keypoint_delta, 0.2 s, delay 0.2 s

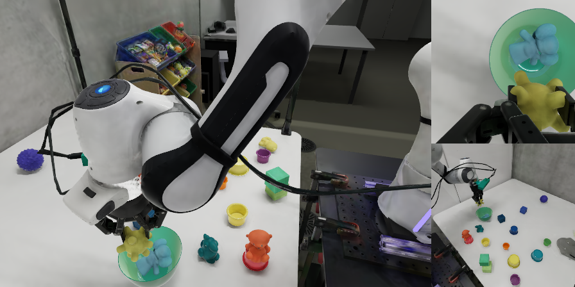R -167 471 365, -7 99 14, 98 4 19, 44. Camera 659, 0 55 83, 100 0 0

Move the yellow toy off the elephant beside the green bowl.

R581518459520494430441495405
